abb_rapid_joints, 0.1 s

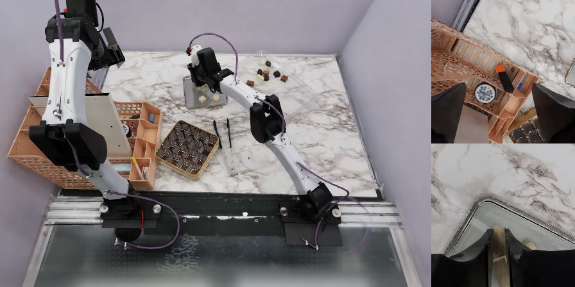R joints 37 161 147 -15 -3 -3, 577 119 42, 67 54 -50, 63 -78 0, 12. L joints 4 94 110 -68 -16 -20, 373 377 293, 55 33 -77, 52 -86 0, 86. Camera -189 15 839, 48 1 -88, 2 -100 0
T_ROB_R: MoveAbsJ [36.6,161.2,146.8,-15.4,-2.6,-2.6], vmax, fine, tool0;
T_ROB_R: g_MoveTo 12.3;
T_ROB_L: MoveAbsJ [4.2,94.4,109.8,-68.0,-16.0,-20.2], vmax, fine, tool0;
T_ROB_L: g_MoveTo 85.7;

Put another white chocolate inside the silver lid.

T_ROB_R: MoveAbsJ [36.6,161.2,146.7,-15.3,-2.6,-2.6], vmax, fine, tool0;
T_ROB_R: g_MoveTo 25.4;
T_ROB_L: g_MoveTo 85.8;
